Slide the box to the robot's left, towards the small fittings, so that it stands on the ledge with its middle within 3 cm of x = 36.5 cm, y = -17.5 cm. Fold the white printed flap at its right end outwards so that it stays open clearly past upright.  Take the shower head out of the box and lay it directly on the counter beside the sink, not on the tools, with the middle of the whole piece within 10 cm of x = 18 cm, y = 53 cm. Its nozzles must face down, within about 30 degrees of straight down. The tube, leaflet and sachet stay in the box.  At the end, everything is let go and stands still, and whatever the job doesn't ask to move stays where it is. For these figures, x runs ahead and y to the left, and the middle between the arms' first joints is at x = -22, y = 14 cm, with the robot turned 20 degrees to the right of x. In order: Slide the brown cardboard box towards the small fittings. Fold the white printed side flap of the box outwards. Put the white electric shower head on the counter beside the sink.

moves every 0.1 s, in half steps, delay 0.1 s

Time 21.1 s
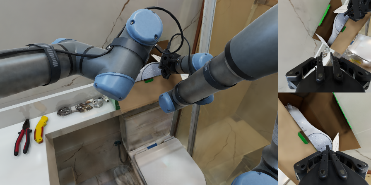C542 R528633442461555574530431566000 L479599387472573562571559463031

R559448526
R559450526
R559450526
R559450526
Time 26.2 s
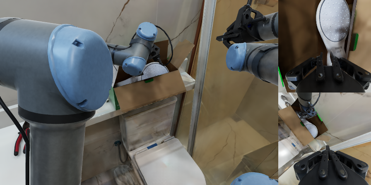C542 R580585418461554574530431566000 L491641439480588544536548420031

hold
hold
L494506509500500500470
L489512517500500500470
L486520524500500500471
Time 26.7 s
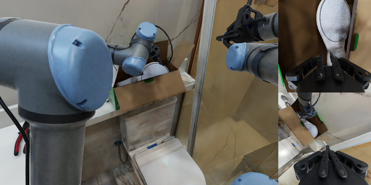C542 R580585418461554574530431566000 L490641440480588544536548420022

L488520523500500500486
L489520521
L490518520
L491516518
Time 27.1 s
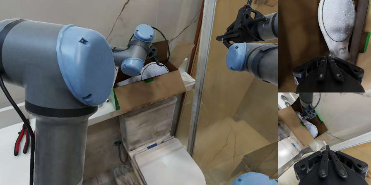C542 R580585418461554574530431566000 L488644444480588544536548420000

L491514516
L493510512
L497512507498500499500
L498514504
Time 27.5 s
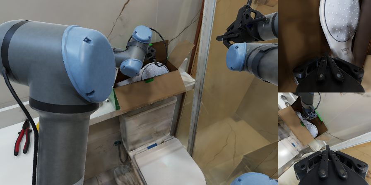C542 R580585418461554574530431566000 L487646446480588544536548420000

L498518504
L497516503
L499516502
L498514499
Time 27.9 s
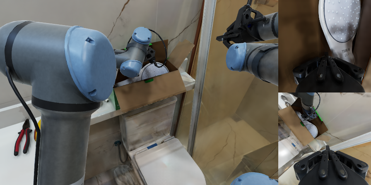C542 R580585418461554574530431566000 L486648447481588543536548420000

L499514502
L499514502
L499512502
L499510502
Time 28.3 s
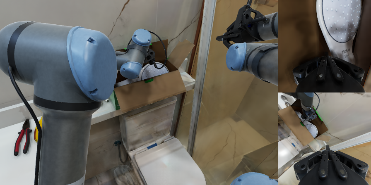C542 R580585418461554574530431566000 L486650447481588543536547420000

L497510501
L497510501
L498510499
L500510500
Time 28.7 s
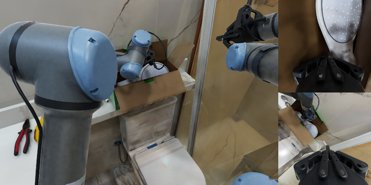C542 R580585418461554574530431566000 L486651447481588543536547420000

L500510500
L499510502
L499508502
L497510501
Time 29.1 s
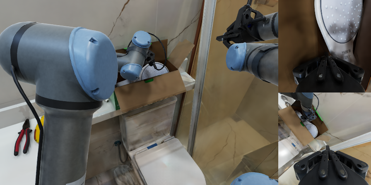C542 R580585418461554574530431566000 L486652447481588543536547420000

L497508501
L498510499498500499500
L500508500
L500508500
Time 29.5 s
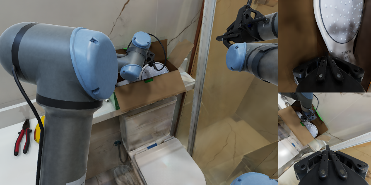C542 R580585418461554574530431566000 L486653447481588543536547420000

L500506500
L498504499
L498504499
L498504499
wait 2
L502498496497500501524
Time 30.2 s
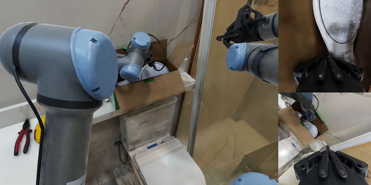C542 R580585418461554574530431566000 L486654447481588543536547419000

L503494493497500501524
L506488491498500499523
L506484490500500500522
L506480490498500499521
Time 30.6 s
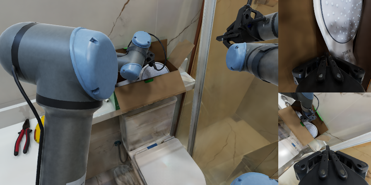C542 R580585418461554574530431566000 L486653446481589542536546419005

L506478491498500499518
L506474491496500498515
L507470492497500497510
L511468489493500495506
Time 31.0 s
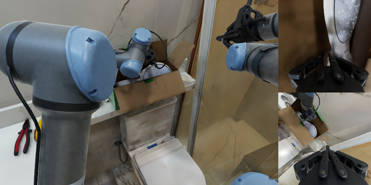C542 R580585418461554574530431566000 L487650444481590539537544418020

L513464488490500494500
L519464484484502491500
L524464477479504489500
L519476484486504492500
